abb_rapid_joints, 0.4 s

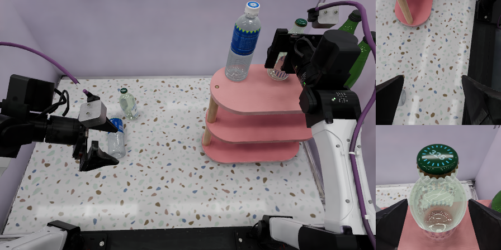R joints -4 74 90 -23 0 0, 405 -326 446, 99 -6 -12, -6 -100 0, 86. L joints -17 67 88 -73 50 44, 188 126 342, 15 -85 -51, -98 -18 1, 86. Camera -84 -36 838, 55 -3 -84, -4 -100 2
T_ROB_R: MoveAbsJ [-3.6,73.6,90.0,-22.8,0.0,-0.1], vmax, fine, tool0;
T_ROB_R: g_MoveTo 86.3;
T_ROB_L: MoveAbsJ [-17.4,67.5,88.2,-72.8,50.0,44.0], vmax, fine, tool0;
T_ROB_L: g_MoveTo 86.2;

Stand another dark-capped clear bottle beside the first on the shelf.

T_ROB_R: MoveAbsJ [-3.8,71.9,89.8,-28.9,-0.1,0.2], vmax, fine, tool0;
T_ROB_R: g_MoveTo 86.2;
T_ROB_L: g_MoveTo 86.1;
